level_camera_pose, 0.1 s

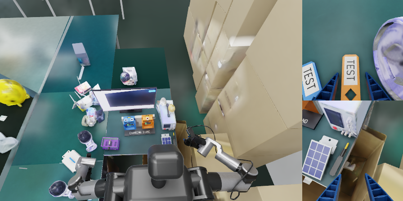R 290 1278 471, -27 81 51, 88 0 47, 41. L -540 1440 96, -22 70 -68, -95 0 31, 44. Camera 1450, 0 83 55, 100 0 0
R572820368473581551588500547041 L365860274478570432405500531044

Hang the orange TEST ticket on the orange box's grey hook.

R572820368473581551588500547042 L365860274478570432405500531038
